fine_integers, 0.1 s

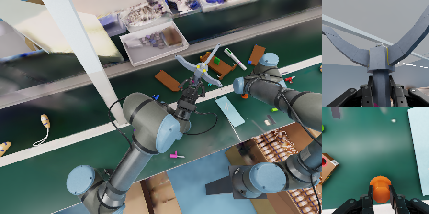R 505 -477 53, -1 -3 -100, -21 98 -3, 32. L 443 -129 322, 75 -38 54, -37 -92 -13, 32. Camera -80 39 1008, 46 1 -89, -1 -100 -2
50523,-47668,5272,3300,-31148,520,3196,44349,-12885,32172,13225,-4257,25077,3160

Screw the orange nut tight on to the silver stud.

50509,-47676,5285,11816,-28921,391,11,44348,-12884,32181,13220,-4244,25080,12
